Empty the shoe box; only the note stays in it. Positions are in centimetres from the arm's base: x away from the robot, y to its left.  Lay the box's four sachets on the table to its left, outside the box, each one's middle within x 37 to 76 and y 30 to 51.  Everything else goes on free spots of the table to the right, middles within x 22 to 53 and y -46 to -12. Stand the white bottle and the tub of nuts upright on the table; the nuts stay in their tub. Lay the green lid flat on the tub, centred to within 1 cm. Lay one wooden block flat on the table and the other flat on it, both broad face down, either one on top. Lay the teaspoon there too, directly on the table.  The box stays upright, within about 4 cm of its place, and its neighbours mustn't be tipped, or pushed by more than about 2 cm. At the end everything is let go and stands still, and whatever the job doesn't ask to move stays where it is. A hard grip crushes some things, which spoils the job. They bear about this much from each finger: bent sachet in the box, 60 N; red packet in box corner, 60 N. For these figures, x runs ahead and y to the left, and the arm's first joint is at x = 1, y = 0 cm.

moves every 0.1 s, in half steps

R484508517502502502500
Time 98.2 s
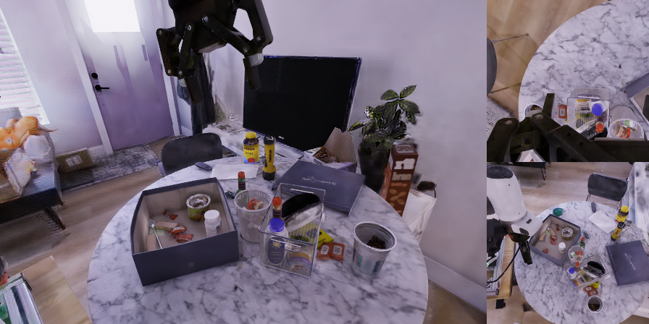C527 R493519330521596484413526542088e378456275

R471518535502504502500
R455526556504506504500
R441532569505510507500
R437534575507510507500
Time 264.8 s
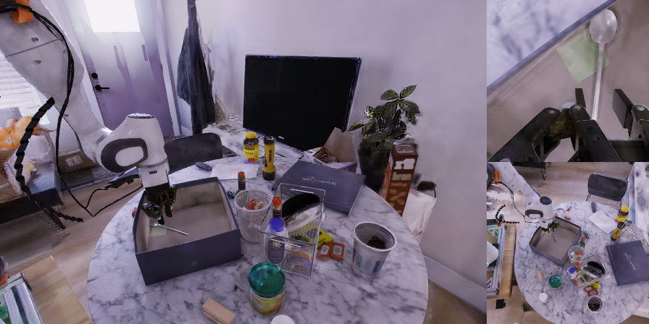C527 R428630405499600500541501591035e393473348

R507560515
R507554517
R507548517
R505542516
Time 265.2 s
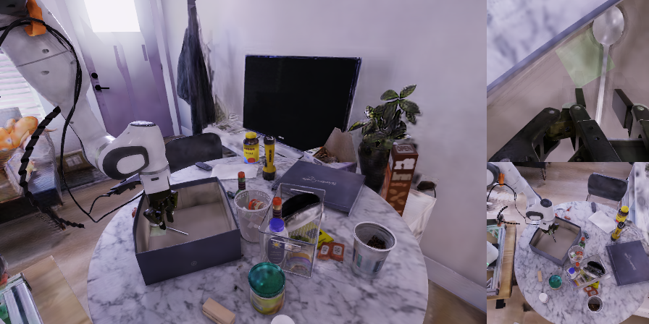C527 R428635405499600499541501591035e394476351

R503540514
R503540514
R501536512
R503532512
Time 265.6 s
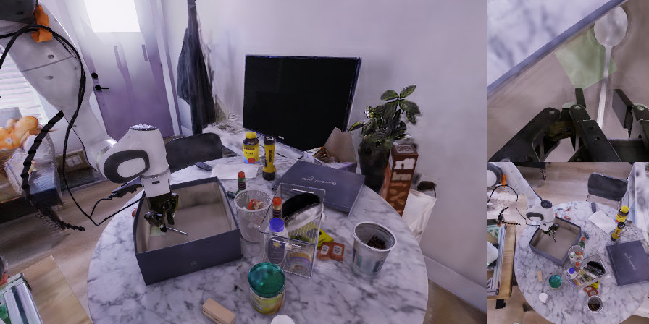C527 R428638405499600499541501591035e395478353

R503528512
R503524514
R501522514
R501520514
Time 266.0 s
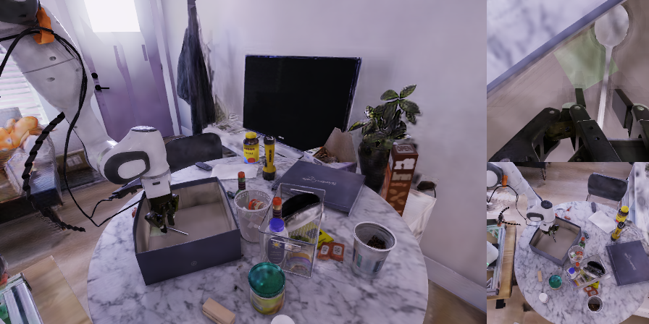C527 R428638405499600499541501591035e395479354

R501522512
R503520510
R503516506
R502510504
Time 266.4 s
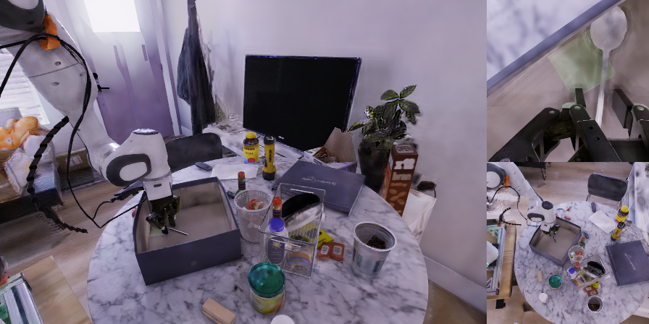C527 R429641406499600499541501591035e395481355

hold
R500498502500502500464
R500498500500502500464
R498500498500502500468
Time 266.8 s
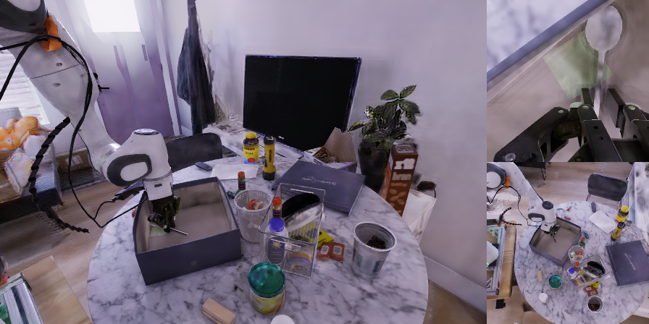C527 R429641407499600500541500591018e395481356

R498500496498502500477
R499500494498500500487
R497500494498500500495
R497500494
R497500494
R497500494
R497500494
R497500494
R497500494
R499500494
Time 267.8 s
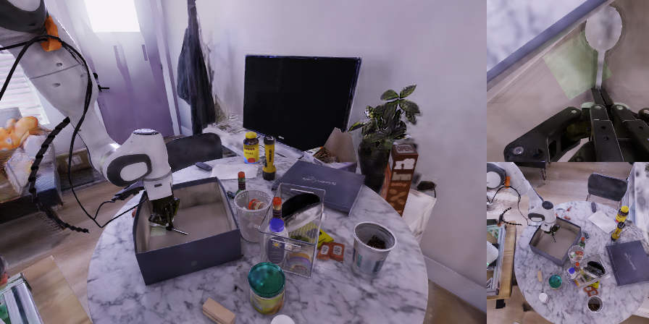C527 R429641407500600500541500591004e395481356

R499500494
R498500496
R498500496
R498500496
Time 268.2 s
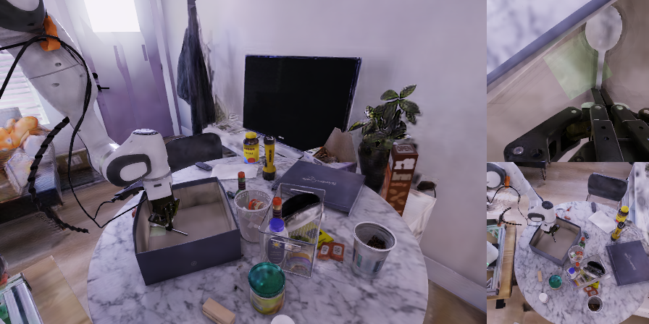C527 R429641407500600500541500591004e395481356

hold
hold
R507494495
R513488493
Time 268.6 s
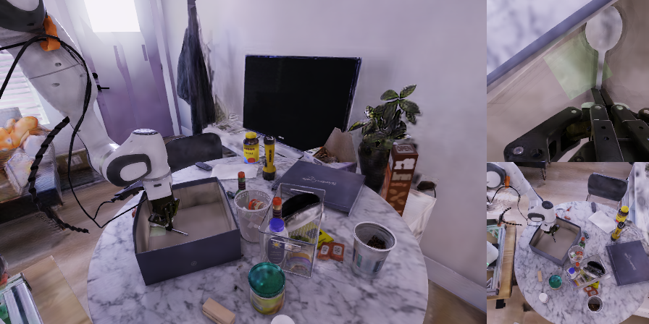C527 R429641407500600499541501591004e395481356

R523462492
R533436491
R534414499
R527398509506502503496
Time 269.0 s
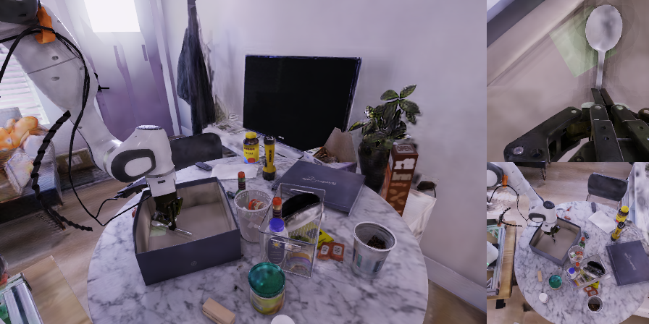C527 R433637404501600496541503591004e395478353

R528372497508502503496
R534354481508502503496
R545354446508502503496
R550362418508502505496
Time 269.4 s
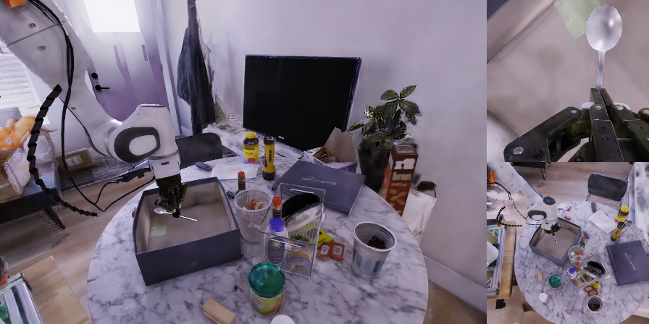C527 R441620399502600495541503591004e396468341

R542388409510502505496
R534412413510502505496
R525432422510502505496
R523444430510502505496
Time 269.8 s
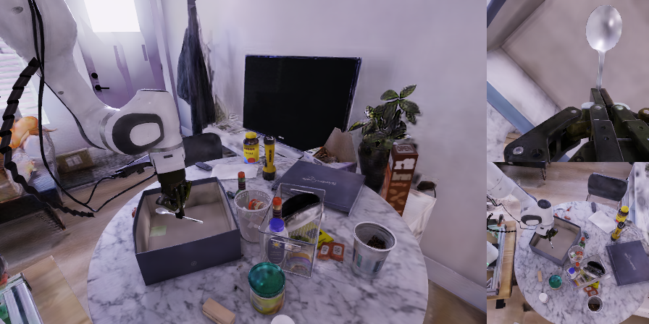C527 R448610384501600495541504591004e401459325

R524450432512502505496
R528454432512502505496
R532456433512502503496
R536458431512502503496
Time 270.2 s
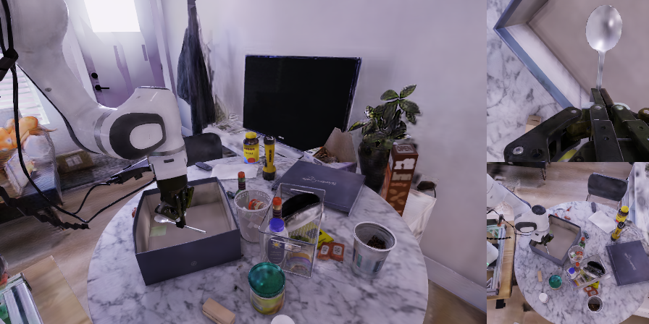C527 R453607370501600494541505591004e406456312

R538460433512502503496
R538464433514502503496
R540468433514502501496
R542472432512500501496
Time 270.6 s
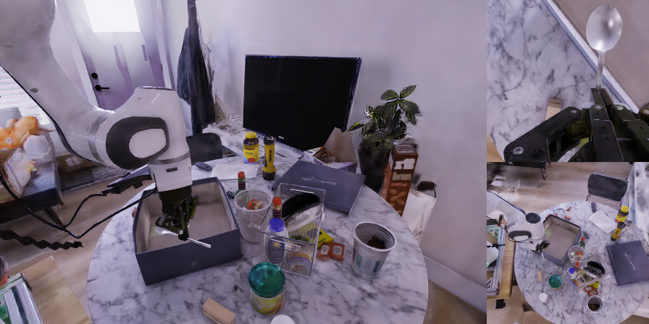C527 R458606357500600494542505591004e409454300

R542476432512500501496
R545478430512498501496
R547482430512496499496
R549484428512496499496
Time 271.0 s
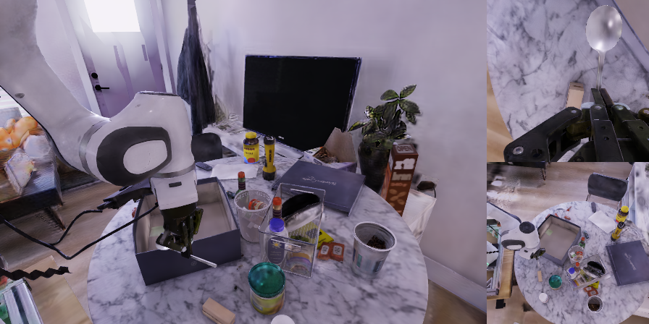C527 R462606344499600494543506590004e410454292

R551490428512496499496
R553494429512496497496
R555500431512496495496
R557504431512496495496
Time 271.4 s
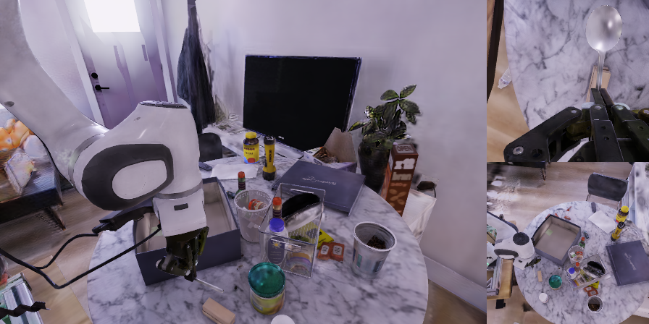C527 R467608331497600495543506590004e410454288

R557512431511496493496
R561518429509496493496
R561528429507496493496
R563536427505496492496
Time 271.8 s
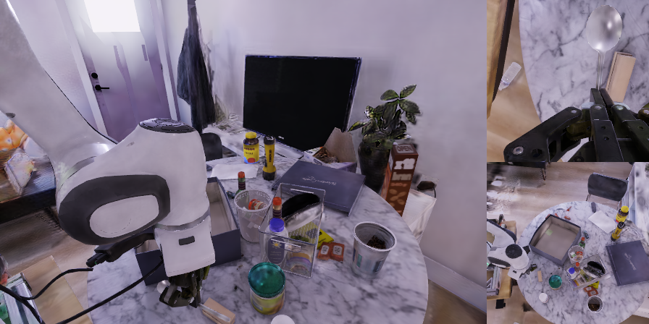C527 R470612320495600499543503590004e412455289

R565548432503496490496
R569556430497494486496e547538709
R571574428493492483496e569556709
R567594426491492485496e599576692
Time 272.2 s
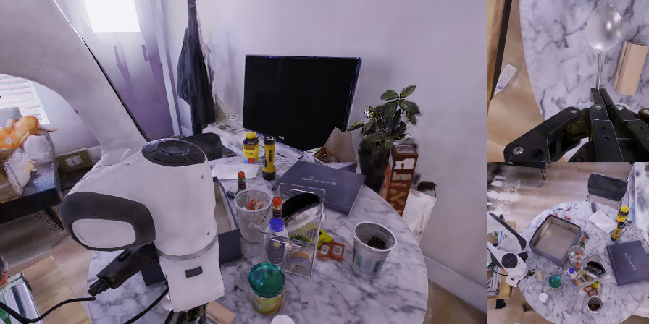C527 R474616315496600503544499590004e415457305

R554610433491492489496e619590666
R541618446493492491496e630596634
R534616461492492495496e627594600
R530590475492494495496e600576565
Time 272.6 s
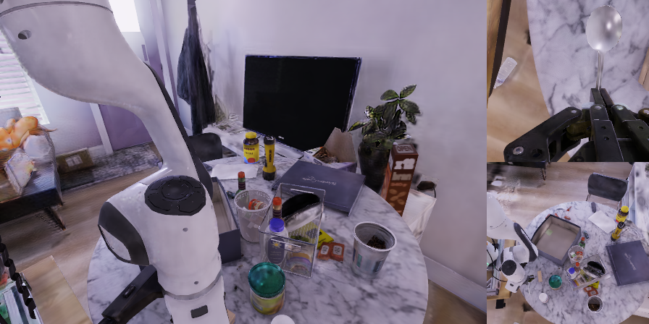C527 R475629309497600502543500590004e426465321

R534568485494494495496
R537548493497496492496
R538532497499496490496
R539526496497496490496
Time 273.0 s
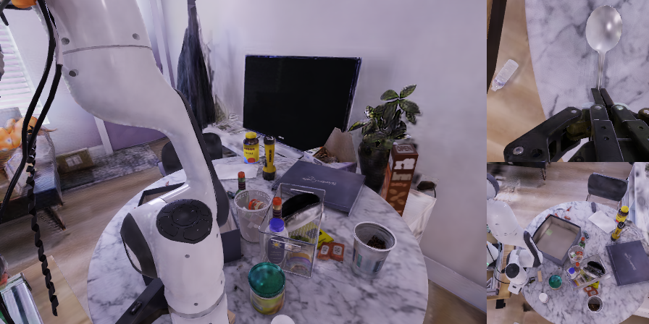C527 R475637308496600501542501591004e435472326

R537522491497498492496
R535520491497498492496
R533516491497498492496
R531514491497498492496
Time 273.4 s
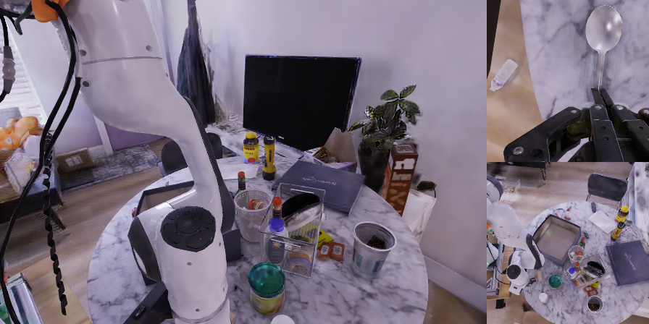C527 R476640308496600501542501591004e437474328

R531510491497498490496
R531508491497498490496
R531508493497498492496
R531504491497498492496
